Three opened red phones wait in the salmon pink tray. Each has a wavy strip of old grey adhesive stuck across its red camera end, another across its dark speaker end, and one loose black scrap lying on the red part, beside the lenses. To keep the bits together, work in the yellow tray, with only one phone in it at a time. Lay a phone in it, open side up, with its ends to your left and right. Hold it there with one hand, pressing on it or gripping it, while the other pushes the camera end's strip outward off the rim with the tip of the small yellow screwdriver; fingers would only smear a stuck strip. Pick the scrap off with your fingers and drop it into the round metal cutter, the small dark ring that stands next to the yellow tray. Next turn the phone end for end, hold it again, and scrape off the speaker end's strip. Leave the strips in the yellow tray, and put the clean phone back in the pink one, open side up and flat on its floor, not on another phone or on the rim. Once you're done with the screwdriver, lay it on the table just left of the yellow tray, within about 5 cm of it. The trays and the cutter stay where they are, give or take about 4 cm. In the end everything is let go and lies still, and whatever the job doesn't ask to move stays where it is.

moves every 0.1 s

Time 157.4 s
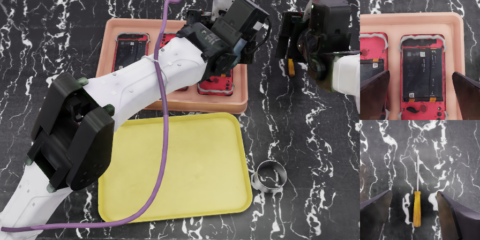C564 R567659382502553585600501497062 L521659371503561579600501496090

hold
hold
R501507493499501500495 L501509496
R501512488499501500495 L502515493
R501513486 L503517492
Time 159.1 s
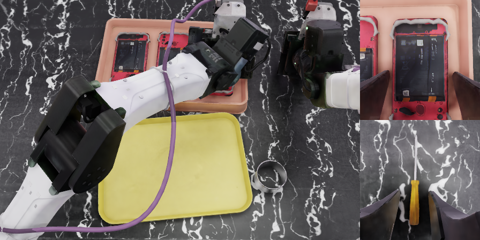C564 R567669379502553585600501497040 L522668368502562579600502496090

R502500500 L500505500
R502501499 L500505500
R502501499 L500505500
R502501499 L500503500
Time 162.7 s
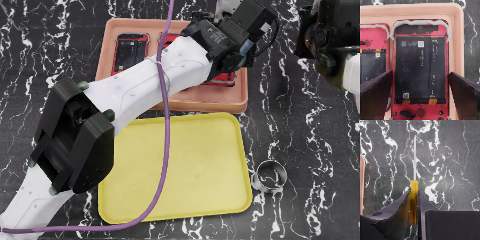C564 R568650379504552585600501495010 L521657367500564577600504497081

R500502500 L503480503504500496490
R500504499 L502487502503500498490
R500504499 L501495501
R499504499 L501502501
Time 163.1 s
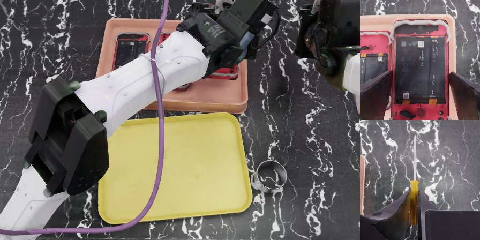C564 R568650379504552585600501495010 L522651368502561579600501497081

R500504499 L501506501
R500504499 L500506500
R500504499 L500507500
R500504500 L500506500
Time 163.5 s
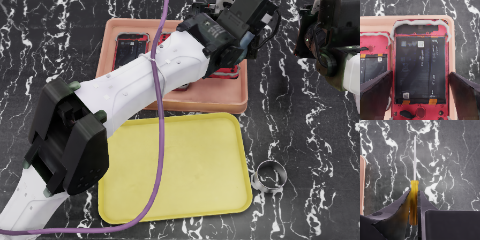C564 R568650379504552585600501495010 L522651368503561580600500496081

R500503500 L499507500
R501503499 L499507500
R500503499 L498507500
R500503500 L498507500
R501501492493504501490 L491505489499496501490
R502499485487508501490 L485503478499492501490
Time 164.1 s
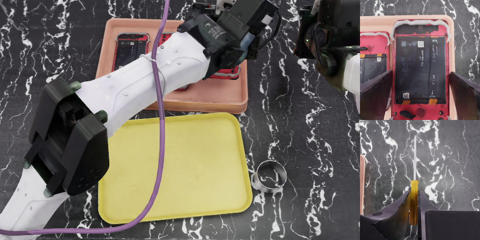C564 R568651378504554584600501494010 L521653367501561579600502497081

R504495479482512502490 L477500466499487501490
R504489476481515503490 L474485460501484498490
R502493477484512502490 L479474470503485496490
R502497473483511502490 L475474470504484496490
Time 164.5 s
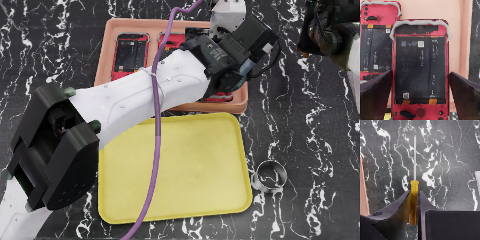C564 R570648375512565575598503482010 L518654356494562578600503505081

R502500472483510502490 L470482469503482497490
R502496474484511503490 L462495461501481500490
R502495480488509502490 L468499467500484502490
R502498479487509502490 L469497466500484501490
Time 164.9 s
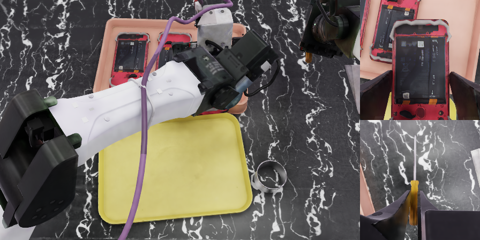C564 R571647371515574566596504473010 L512652346486562577599501517081

R502501477485509502490 L467496465501482501490
R502499476484510503490 L460497459501480502490
R502501480486508502490 L463495465501483503490
R504503477485509502490 L462495464501483503490
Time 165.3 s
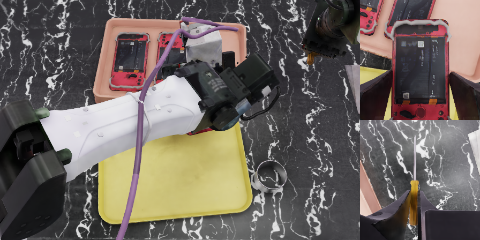C564 R571645367517580558594505466010 L508653336478563575596499529081

R505504475484509503490 L460496463501482503490
R505502474483511504490 L455498458501480505490
R503501478486509503490 L459497464501483505490
R503501476485509504490 L458498463501484506490
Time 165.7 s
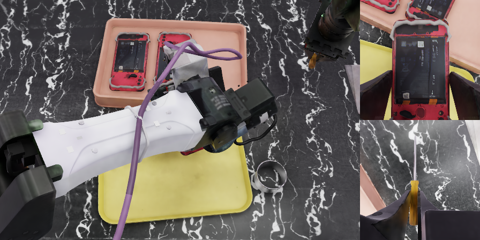C564 R572644363519586548591504458010 L502653326469564571591497542081

R503502474484509506490 L455499462501483506490
R503501473483510507490 L452499458501482507490
R502502476485508506490 L458497465501485507490
R501501475485508507490 L459505467502486508490
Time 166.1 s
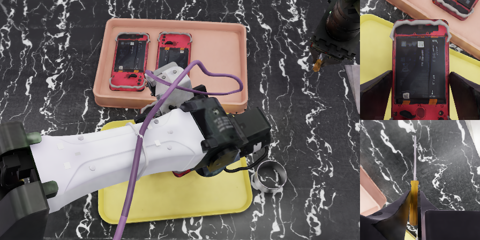C564 R574644360518590539587504450010 L497655316463564567586496552081

R500501473485508508490 L458513469501487508490
R500500472484509509490 L456521466501488508490
R501500475486508507490 L462515472500490508490
R500499471483510509490 L467515475500492507490
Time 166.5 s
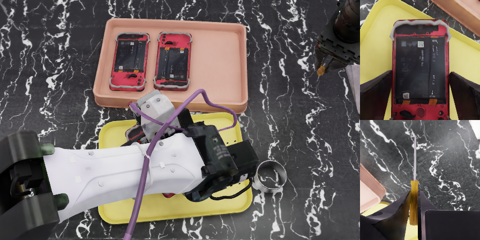C564 R575643354515595528582504442010 L491662308455563564580497560081

R499498467481512511490 L471516477500492506490
R499498471483510510490 L472513481499493507490
R500497467482511512490 L476508485499495506490
R498496464481512514490 L481501491499496505490
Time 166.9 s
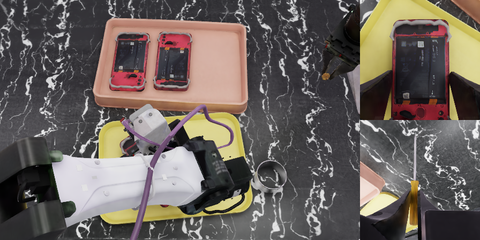C564 R577643349509598517575505434010 L488666305453562563578495563081

R497496468484509512490 L481500493498497507490
R497496469484510512490 L481498493497497507490
R495496470485508512490 L481498493497498508490
R495495471486508512490 L481498493497498508490
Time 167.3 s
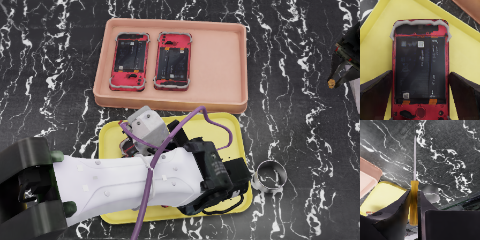C564 R579643344501600508568505427010 L488667304453562563577494563081

R494495474487507511490 L482498493497499508490
R495495476488507509490 L484497494497499507490
R495496477488506509490 L488497495497499506490
R494495477489505509490 L492497497498500504490
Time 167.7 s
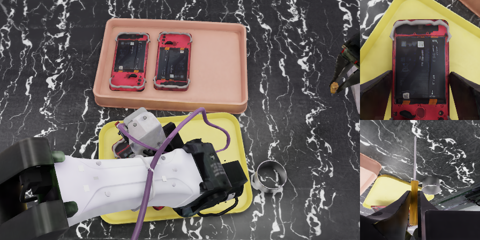C564 R579642340494600502562505422010 L484667303449560561576499565081

R495495477489505509490 L496498498
R495496478489505509490
R495497480490504507490
R494497481491502506490
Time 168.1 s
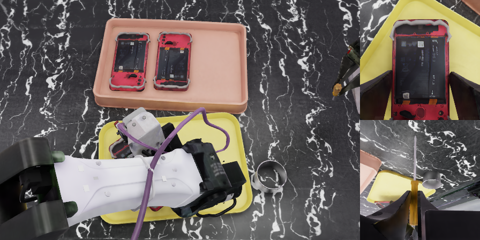C564 R580642338490599500559506419010 L483666302448560561576501565081

R493498483492501504490
R493498484492501504490
R494499484492501504490
R495499484492501503490
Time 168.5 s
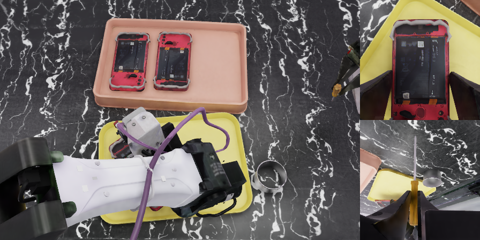C564 R579642337488599499558506419010 L483666303448560561576501565081

R495499485493500503490
R497500488494500502490
R498500492496500501490
R499500497
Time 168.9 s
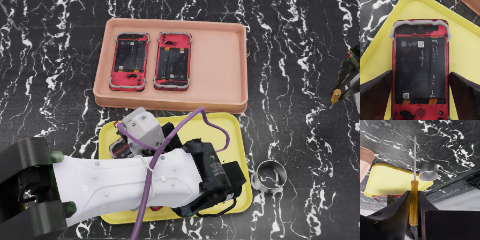C564 R578642334486599493558502418010 L483666303448560561576501565081

hold
hold
hold
R500501502
R501501502
R501501502
R501501502
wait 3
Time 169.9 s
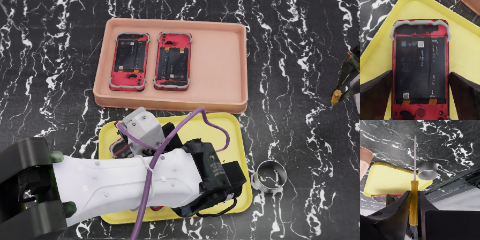C564 R578642333486599492558502418010 L484666303448560561577501564081

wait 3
L499506502
L499513505
L499518506
L500520507
L500519507
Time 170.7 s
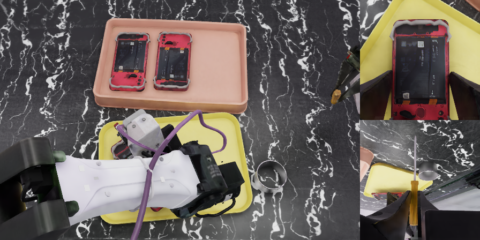C564 R578642334486599493558502418010 L484669303450561561577499564081

L500519506
L499516504
L498514503500499503490
L497511504494496499490
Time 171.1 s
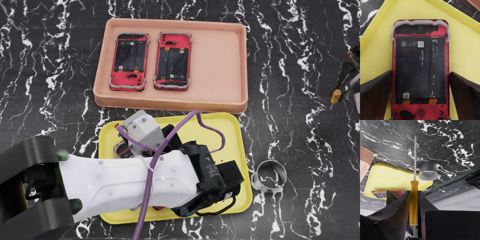C564 R578642334486599493558502418010 L484671304451562561577498564081

L496509506489494495490
L496509507486490492490
L499506507485487488490
L504503504485486485490
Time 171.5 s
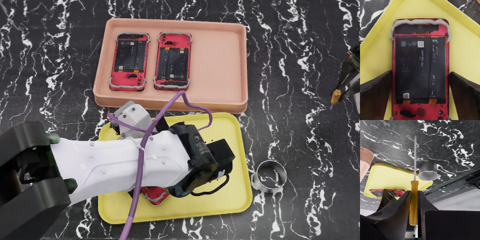C564 R578642334486599493558502418010 L482672306448568551571501570081

L508502502484486483490
R487500495 L507504500484485482490
R473502490 L507505499484485482490
R461503485 L507506498485486483490
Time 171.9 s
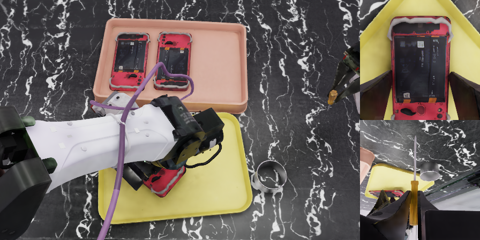C564 R575643333486599491557501418010 L482672308454582534560500580081

R452501480 L508506497486488484490
R451497481 L509505497488489484490
R464495486503502501490 L509504497490492487490
R465497486503503501490 L508503497491492487490
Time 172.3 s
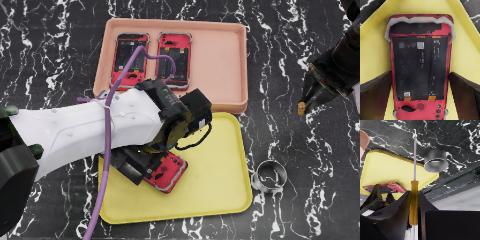C564 R562644328487599491559501419010 L482672309460589523551501586081

R464499485502503501490 L507504497491491488490
R458501481 L507504497491490486490
R463499483 L506504497492492488490
R463499484501503501490 L506505496492491488490
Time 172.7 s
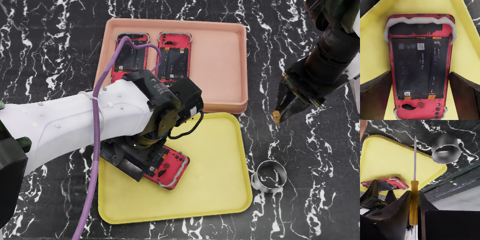C564 R551645325488599492560501420010 L483672310467593516546501589081

R464500484501504501490 L505506496492491488490
R459501481501503501490 L505506497491490487490
R464500482 L504506496492491488490
R464499483501503501490 L504506496492490488490
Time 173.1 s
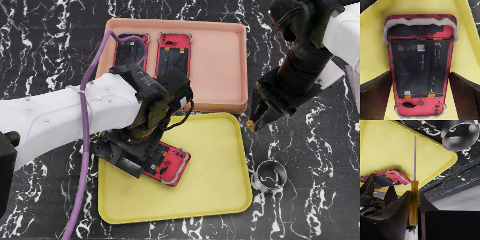C564 R539646320488599492559501419010 L483672310476596510540501592081

R464499484501503501490 L505506496492490487490
R460500482501503501490 L505506497492489486490
R466500483 L505506497493490488490
R466501483500503501490 L506505497493489488490
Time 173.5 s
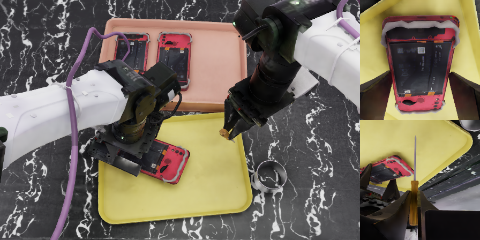C564 R527646316488599493559502419010 L483672311484599505534501594081

R466502484500503501490 L507505497493489487490
R460503483 L507505498493487485490
R466504485 L506504498494489487490
R468505491 L506504498494488486490
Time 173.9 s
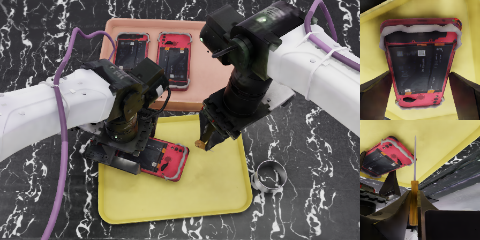C564 R517647311488599493559502419010 L483672311493600501526501596081

R471505498500504500490 L508504498494489486490
R471504500 L508504498494488486490
R473503499 L508504499494489487490
R478503499 L508504498495491489490
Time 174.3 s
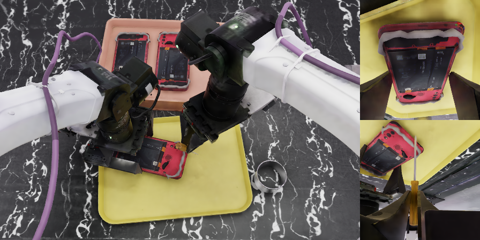C564 R509648311487599493557502418010 L483673311501600499519501598081

R483502501 L508505498496493491490
R486502501 L508504498496495493490
R487502501 L505509498496495496500
R488502500 L505508501497496496500
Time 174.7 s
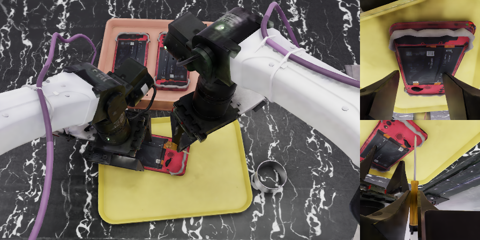C564 R505649312487599493556502417010 L483672310505600497518502598063

R500500500 L500500500500500500500
R500500500
hold
hold
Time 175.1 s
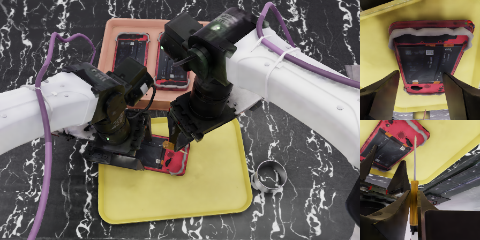C564 R504649312487599493556502417010 L483671310505600498517501598063

L502502500
L501502500
L501502500
L501502500
L502502500
L501502500
hold
hold
hold
L501502499
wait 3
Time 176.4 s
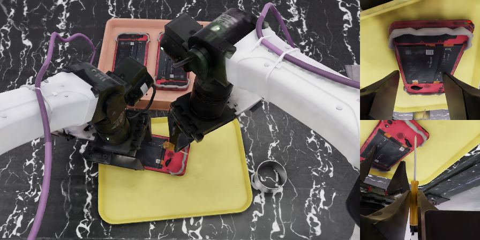C564 R504650312487599493556501417010 L483671310505600498517501598063

hold
hold
hold
hold
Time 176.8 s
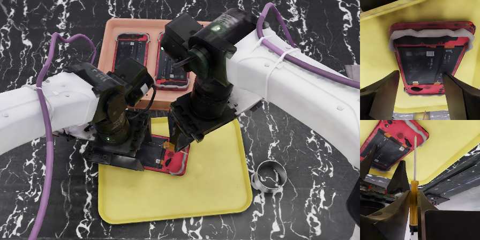C564 R504649312487599493556502417010 L483672310505600497517502598063

hold
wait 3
L501495502
L502491503499500499500
L505490508498500497500
